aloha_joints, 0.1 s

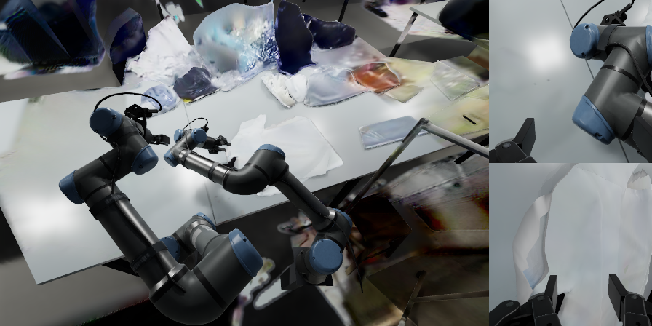R joints -33 -149 -42 -116 51 52, 632 121 90, 28 -74 -62, 16 -60 79, 49. L joints -45 -53 -110 -86 69 40, 371 365 431, 49 -1 -87, 1 -100 1, 88. Camera -178 -5 1087, 57 1 -82, 2 -100 -1
[-0.777, -0.924, -1.921, -1.496, 1.208, 0.696, 1.00, -0.569, -2.605, -0.733, -2.017, 0.892, 0.913, 0.56]

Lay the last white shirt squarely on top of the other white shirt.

[-0.777, -0.924, -1.921, -1.496, 1.208, 0.696, 1.00, -0.561, -2.537, -0.724, -2.031, 0.944, 0.885, 0.75]
